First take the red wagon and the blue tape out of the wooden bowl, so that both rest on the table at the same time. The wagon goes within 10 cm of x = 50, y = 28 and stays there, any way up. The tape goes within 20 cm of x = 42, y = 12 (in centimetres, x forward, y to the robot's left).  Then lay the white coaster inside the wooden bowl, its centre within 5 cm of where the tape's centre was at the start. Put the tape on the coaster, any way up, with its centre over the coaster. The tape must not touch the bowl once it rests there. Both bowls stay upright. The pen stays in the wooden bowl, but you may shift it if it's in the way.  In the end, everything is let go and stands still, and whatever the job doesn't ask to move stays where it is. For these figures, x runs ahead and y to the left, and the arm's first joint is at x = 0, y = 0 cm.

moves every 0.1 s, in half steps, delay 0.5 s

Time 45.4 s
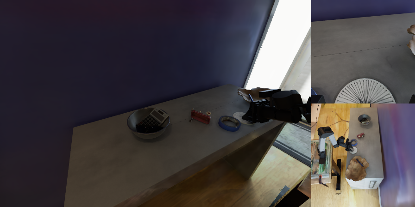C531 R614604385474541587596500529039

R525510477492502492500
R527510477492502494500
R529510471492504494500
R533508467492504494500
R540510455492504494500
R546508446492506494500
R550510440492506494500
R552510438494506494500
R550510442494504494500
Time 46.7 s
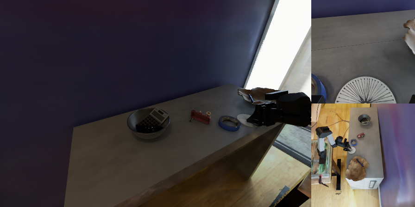C531 R617605378473542587596500529039

R537506481489500484500
R545492482489500476500
R549478484489498472500
R547444476500486448500
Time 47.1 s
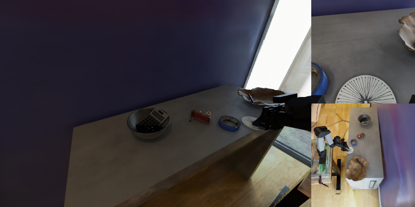C531 R620605373474541587596500528039

R539414477510476432500
R513416480523458409500
R495432484530446393500
R503464482534440375500
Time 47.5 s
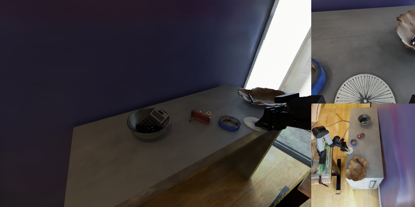C531 R623604370476547585595494530039

R513478482535440367500
R503478482536442377500
R487474484536444391500
R476498491530460431500
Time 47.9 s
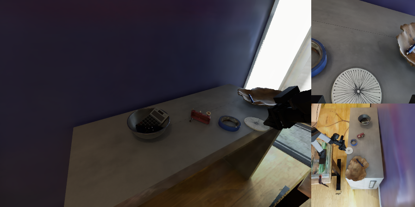C531 R624597366478553582578458547039

R472528497523476465500
R480530503518490489500
R474518505514496505500
R456488506513498522500
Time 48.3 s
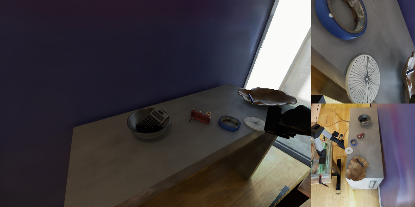C531 R626601360487556582513419558039

R448474506511500530500
R446468506511500532500
R450468504511500532500
R452468504511500530500
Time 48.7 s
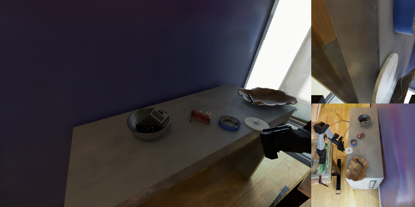C531 R631610359496556583480418554039

R454468504511500530500
R458470504509500526500
R466474503507502522500
R476480503505502516500
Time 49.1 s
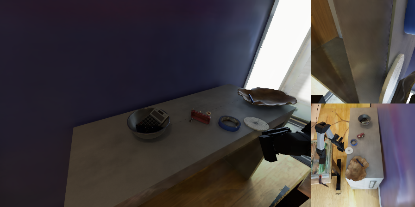C531 R630611359495556583480418554039

R488488500502500510500
hold
R506502500
R510504500
